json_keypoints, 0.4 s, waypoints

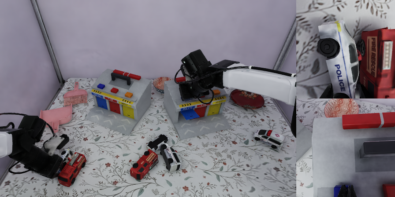R 460 -98 155, 61 17 -77, 27 -96 0, 0. L 191 369 25, 21 -18 -96, -34 -94 11, 34. Camera -173 39 657, 77 2 -64, 2 -100 -1
{"right": {"points": [386.6, -117.8, 247.5, 457.5, -88.2, 154.8, 462.9, -107.5, 154.9]}, "left": {"points": [166.2, 390.6, 140.1, 182.0, 343.4, 27.6, 200.2, 393.7, 21.9]}}

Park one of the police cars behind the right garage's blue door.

{"right": {"points": [325.8, -131.1, 282.1, 406.9, -97.8, 199.5, 412.2, -117.1, 199.4]}, "left": {"points": [166.7, 390.4, 137.8, 185.3, 346.7, 24.4, 202.4, 397.1, 20.4]}}
